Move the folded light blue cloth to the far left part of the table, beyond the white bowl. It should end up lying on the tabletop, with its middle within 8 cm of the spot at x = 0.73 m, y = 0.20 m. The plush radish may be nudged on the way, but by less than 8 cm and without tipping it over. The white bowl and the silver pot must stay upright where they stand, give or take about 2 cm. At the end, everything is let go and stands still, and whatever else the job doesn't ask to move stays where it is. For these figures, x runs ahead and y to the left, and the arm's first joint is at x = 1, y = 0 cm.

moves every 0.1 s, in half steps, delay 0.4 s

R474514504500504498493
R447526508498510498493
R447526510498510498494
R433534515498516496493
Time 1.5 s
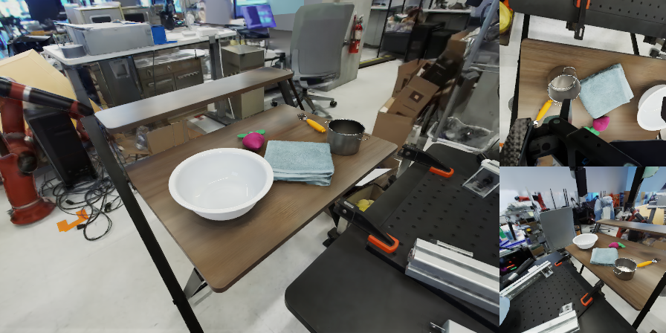C536 R592512373470595496444479420087e648412267

R426540519498520496493
R418544522498524496494
R412548522498526494493
R410550522497528492493
R410550524497530492494
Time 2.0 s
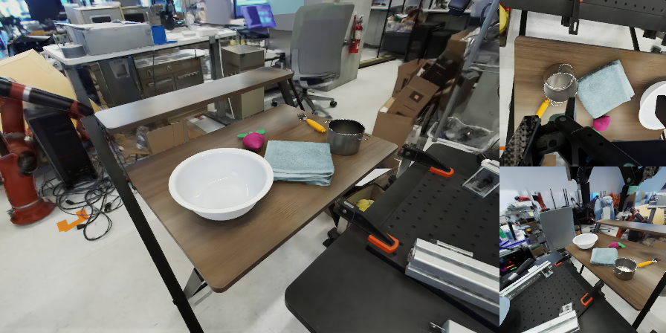C536 R585516374471596496440479422075e645411272

R434534523498524494500
R434532527498524494493
R430532531498528494493
R416538532496532494494
R432530527498526496500
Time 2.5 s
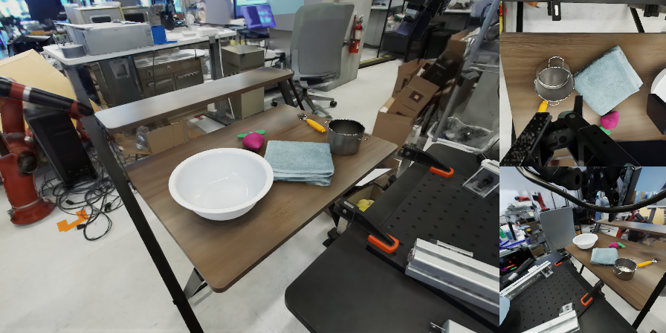C536 R571524375474596499430480431065e636408280

R428536527498526494493
R426540529496530494493
R418542528496534494494
R408546530497536492493
R404550531497538492493
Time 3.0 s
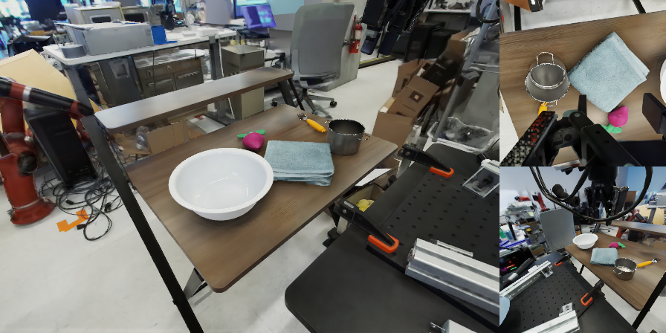C536 R558531377478598501419482444057e624407290

R408550532497536492494
R409554534497536492493
R409554534497536492493
R411554534499536490494
R409556534499536490493
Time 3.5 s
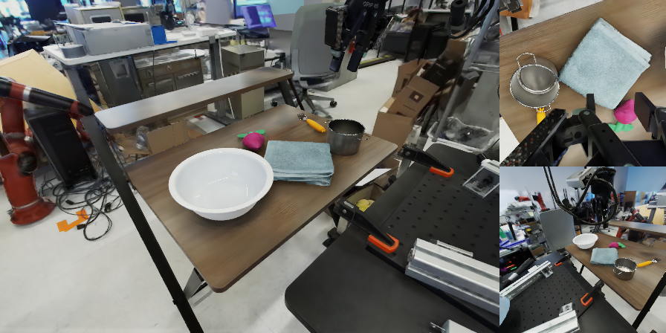C536 R546537379483598502410485459043e613408297

R409558534499536490493
R407560534499536490494
R409562534499534490493
R409562534499532490493
R412564532497532490494
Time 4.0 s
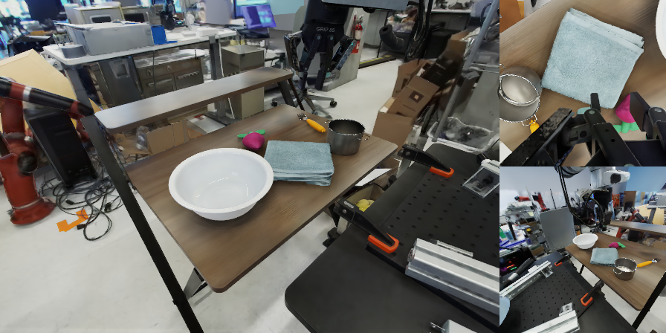C536 R531546381488599501403489479035e599413306

R436546526497524492500
R438546526497522492500
R436548526497522492500
R432548523497522492500
R442540520498518494500
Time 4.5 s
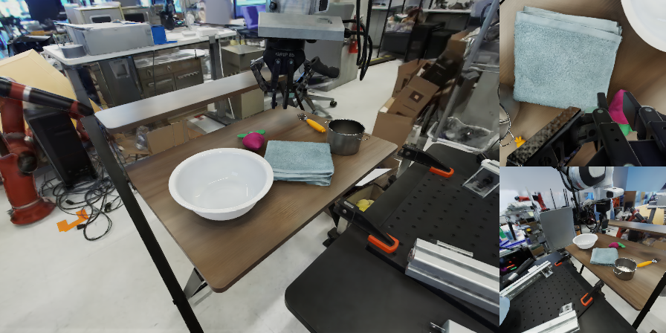C536 R515558384493600502400493501021e583423313

R449540518498516494500
R457536517498514496500
R461530515496514496500
R465526516496512496500
R469520512496510496500
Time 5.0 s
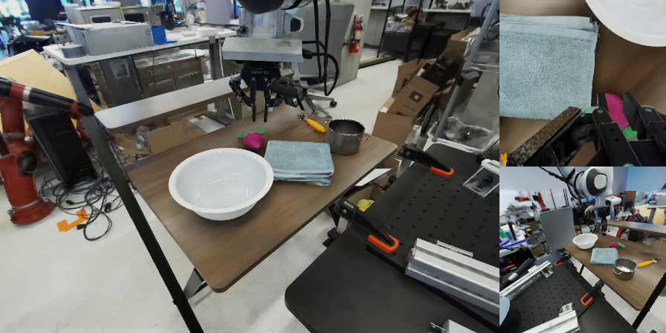C536 R504567387497600501401497512021e573432317

R477512510498508498500
R479510509498508498500
R481510507498508498500
R481510507498508498500
R479512507498508498500
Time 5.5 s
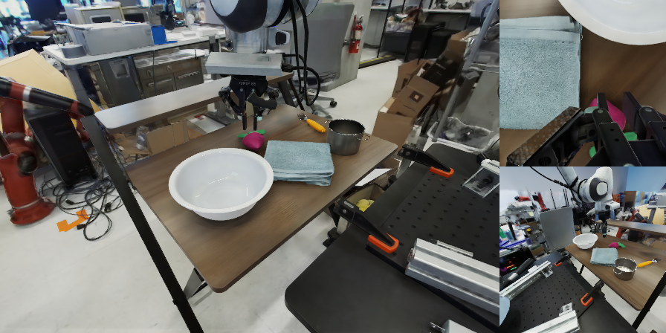C536 R499572388499600501401499517021e567438319

R482510505498506498500
R486506505498506498500
R490502503
R494500504
R496498504
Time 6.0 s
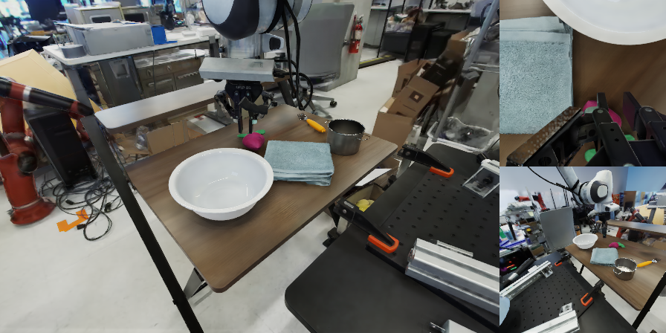C536 R496575389499600501402499519021e565441320

R496498504
R496498502
hold
hold
hold
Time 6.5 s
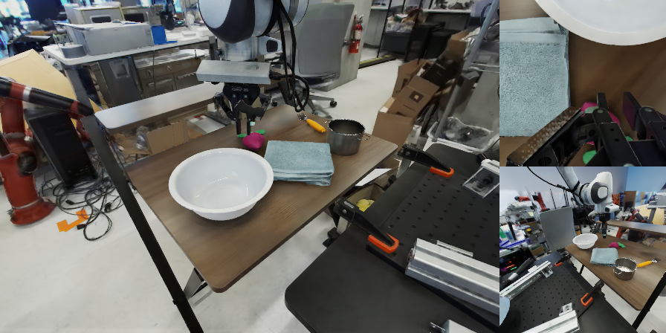C536 R495575389499600501402499520021e564442320

hold
hold
hold
hold
hold
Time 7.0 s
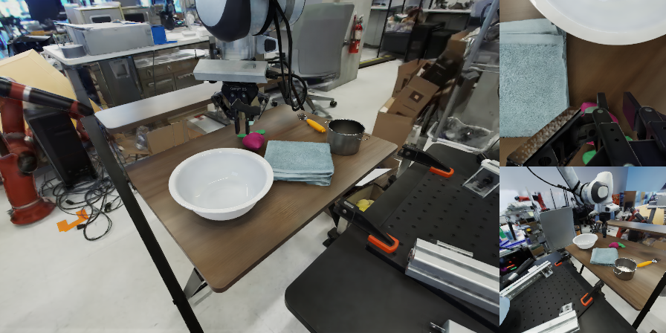C536 R495575389500600500402500522021e564443320

R502524502
R504548504
R504570506
R501584512
R497580516
R495572518
R493554516502496506500
R491540515502496506500
R491524517500496506500
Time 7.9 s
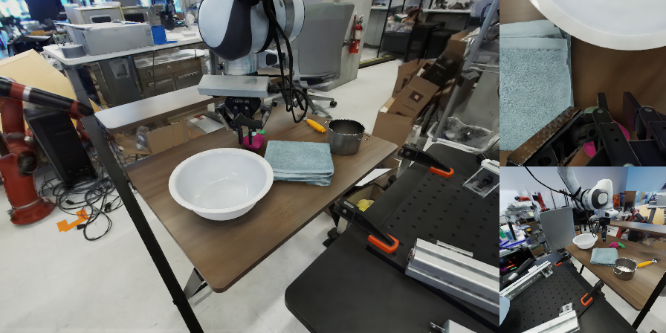C536 R497584389502600499403502523021e561447321

R493512520500496506500
R498506530499496508500
R503502538499494508500
R509502549500494506500
R512502553500494506500
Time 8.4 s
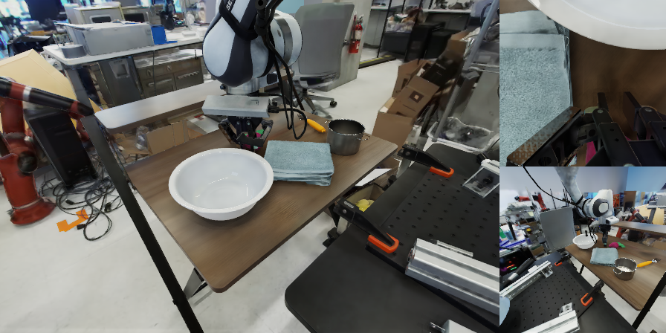C536 R498593390503600500403503524021e559454323

R514504555498494506500
R516506555498494504500
R514506551496494504500
R513506549498494504500
R507504539498494504500
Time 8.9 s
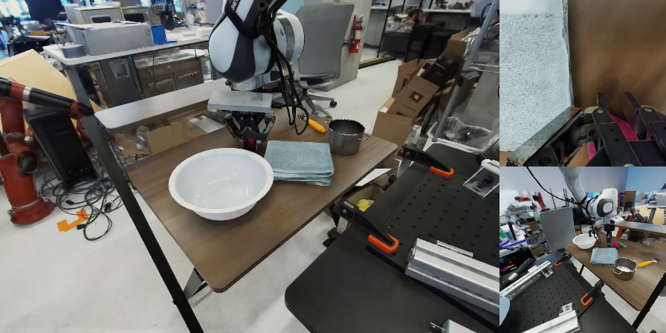C536 R499593397502600501403502524021e560455326

R504504528498494504500
R497486512496494504505
R492468499496494504505
R491434483496494504510
R494404472498494504507
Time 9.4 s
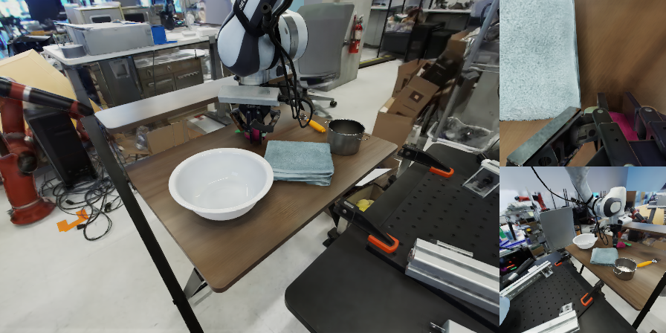C536 R503593407501600501403501524021e562458331

R517400451498496502512
R547410433498496502507
R574426421498496500505
R592452416498496498506
R600470419500496500506
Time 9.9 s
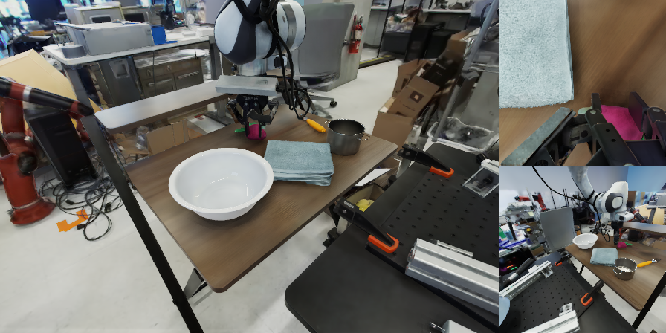C536 R501586408500600501403500523033e563455330

R600484423502494502506
R583488436502494502500
R574488443502494502500
R562486450504492502500
R555486456504492504500
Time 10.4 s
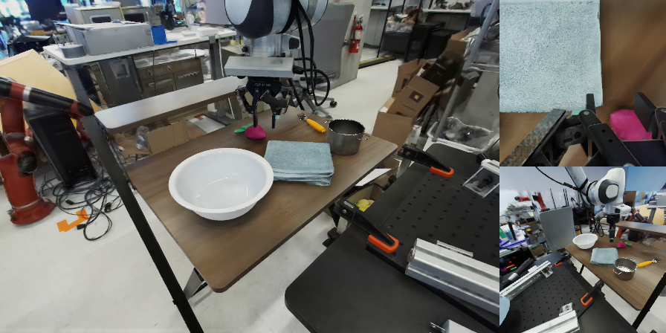C536 R510577398501600499403501524044e568441324

R547486459504492504500
R543486465504494504500
R530486472504494504500
R526486476504494504500
R524486478504492504500
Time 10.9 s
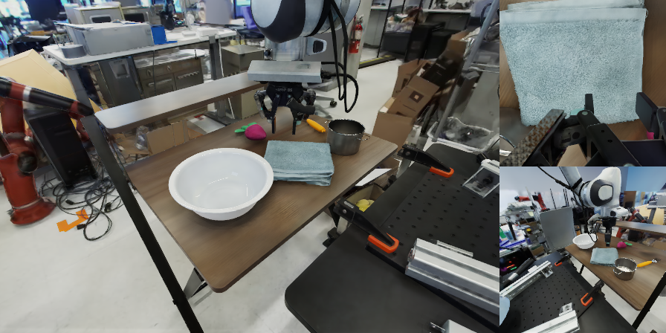C536 R520577391502600498403502524046e572434321

R524488478504492504500
R526488478504492504500
R526488478504494504500
R521488481504494504500
R515488485504494504500
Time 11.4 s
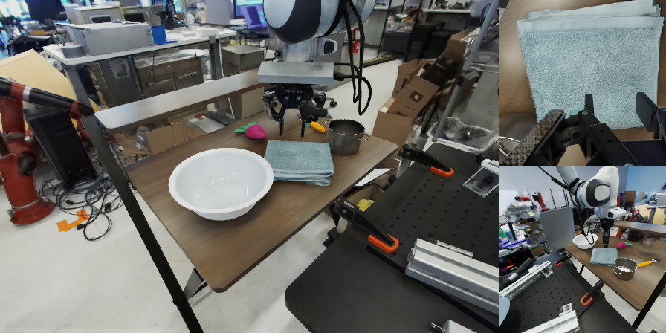C536 R525577387501600498403502525046e575431319

R511488489504494504500
R509488491504492504500
R507488490504492504500
R507488492504494504500
R507488490502494502500
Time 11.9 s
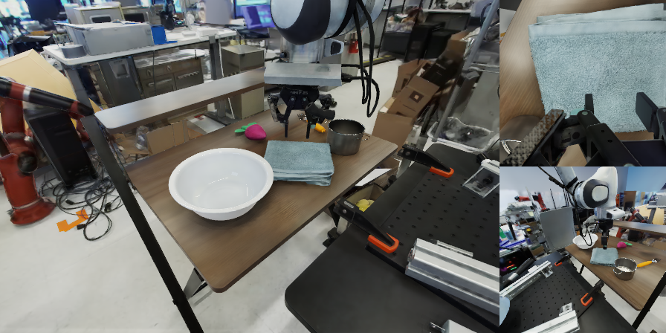C536 R528577385502600499403502525046e576430319

R505490492
R502494496
hold
hold
R500504504
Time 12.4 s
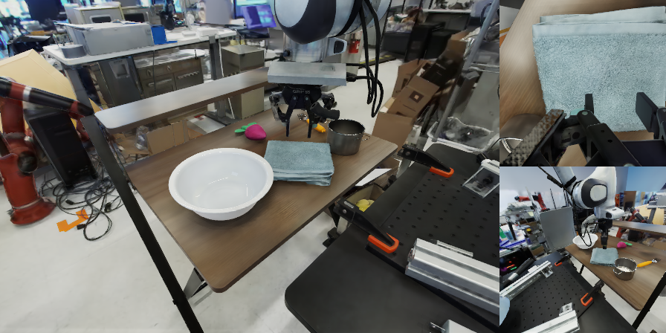C536 R529576384500600500402500522046e577429318

R500504504
R500504504
R500504502
R498504502
R498504502
R498504502
R498504502
R498530502
R498558502
R498580502
R494592502
R490588503
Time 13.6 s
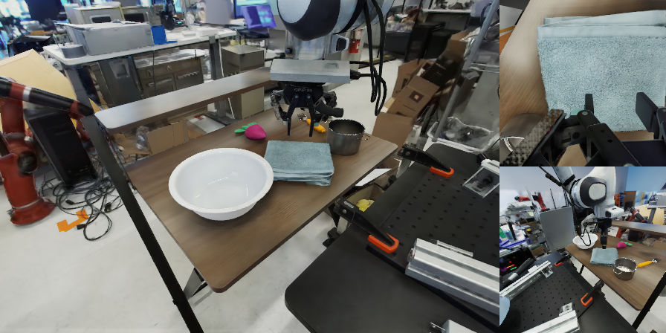C536 R529575384500600500402500521046e578428317

R488578505
R487558509
R487544509
R485526507
R486518505
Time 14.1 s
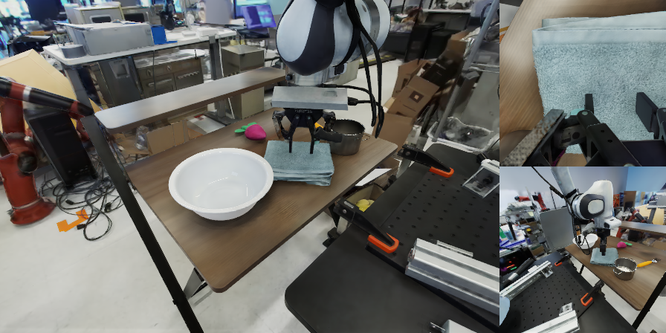C536 R531588382502600501402502521046e572434321

R480518503
R474518500
R452518501
R434518499
R414518504498506502500
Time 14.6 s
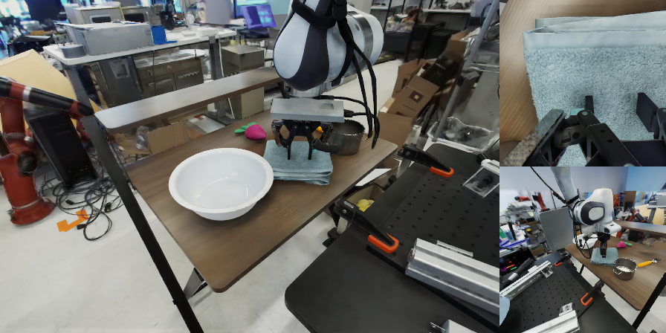C536 R530592383502600501402501521046e569438323

R401518507496510502500
R395518513496512500500
R394520521494514500500
R396520525496512498500
R398520529496510498500
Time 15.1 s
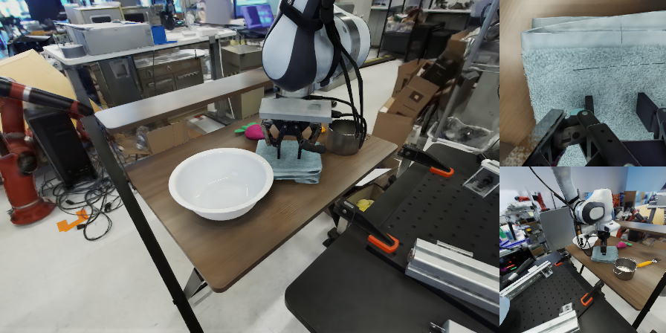C536 R522592384500600502402499519046e567441323

R398520529496504498500
R398520527496498496500
R398520525496490496500
R398520523498484496500
R398520519498476496500
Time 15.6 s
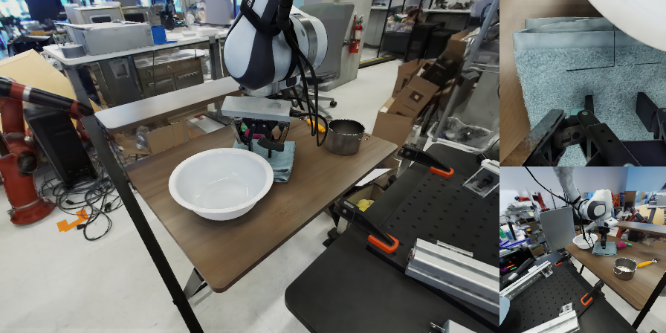C536 R504592387498600501403498523046e561448322

R401520515498468496500
R411520510498464496500
R421520508498464498500
R441520508498472498500
R455520507496478498500
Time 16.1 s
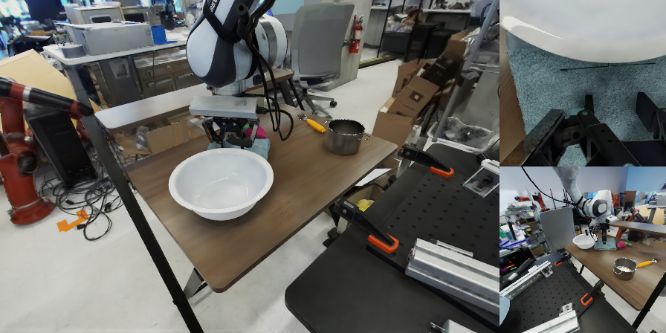C536 R486592390499600501401499513046e556458323

R474506506496486498500
R486494503496492498500
R494462502
R500430502
R506392496496500498519
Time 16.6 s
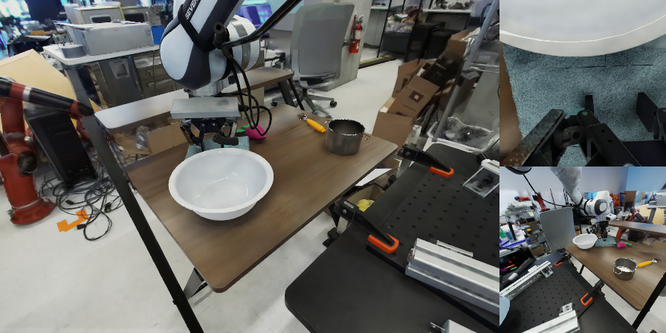C536 R474593391499600502400499494046e553467324

R513360491494500498519
R531348480494500496532
R550348471494500496524
R563376464496500494521
R569404461496500494513
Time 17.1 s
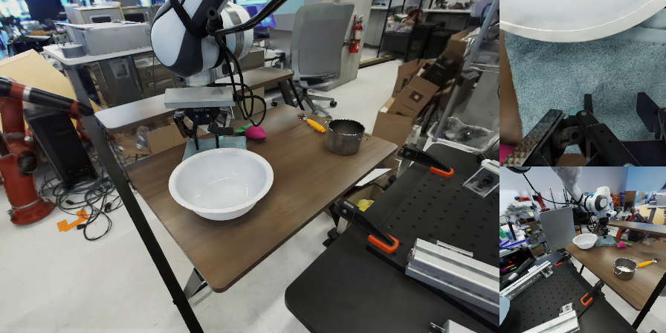C536 R471585392498600502400498492052e554465323

R559442466496500494505
R548470471496500494500
R537486481496500494500
R529494486498498494500
R523492492
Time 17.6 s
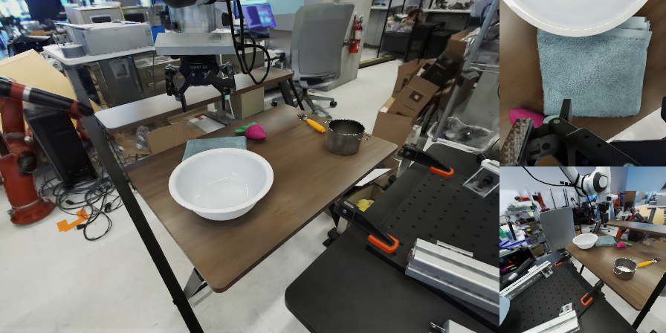C536 R473563391497600501400497492086e559450320

R521490493
R517488493
R512490495
R508492495
R502496498
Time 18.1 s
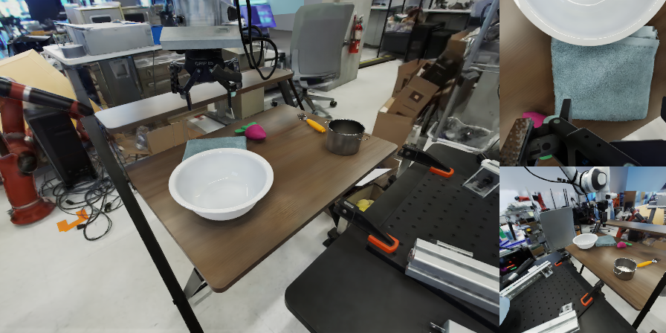C536 R477561388499600500400499492086e561445319

R500500500
R498504502
R498504502
R498504502
R496504502
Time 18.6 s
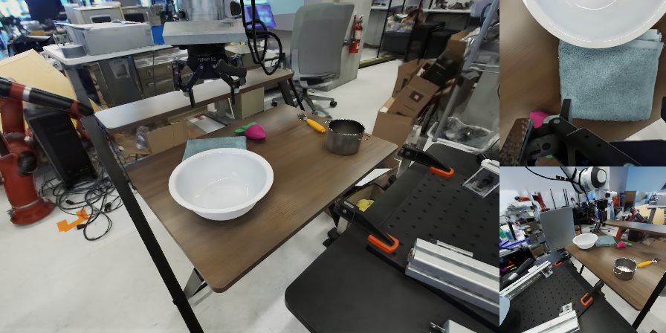C536 R479559388500600500400500491086e562443318

R496504502
R496504502
R498504502
R498504504
R498504504
R498502504
R496502504
R496500504
R496500504
R496500504
R496500504
R496500504
R496500502
hold
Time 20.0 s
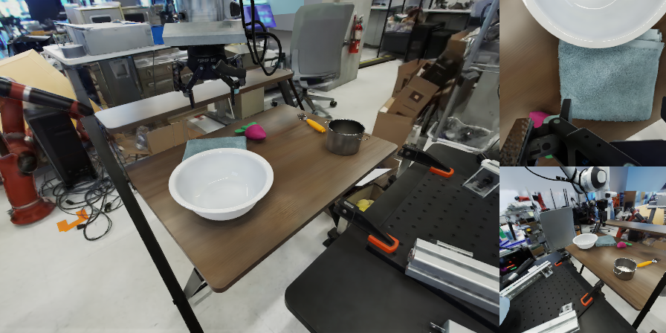C536 R479559388500600500400500491086e562443318

done
